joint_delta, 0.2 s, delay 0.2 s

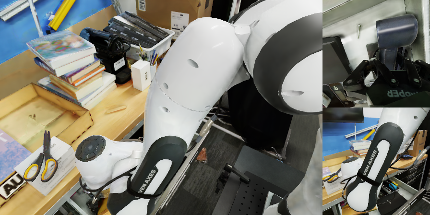R joints 20 29 9 -126 -14 155 58, 474 274 232, 0 0 -100, 32 95 0, 45. Camera 200 377 935, 43 -58 -69, -80 -60 0

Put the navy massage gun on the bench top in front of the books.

R465363540478554387454460
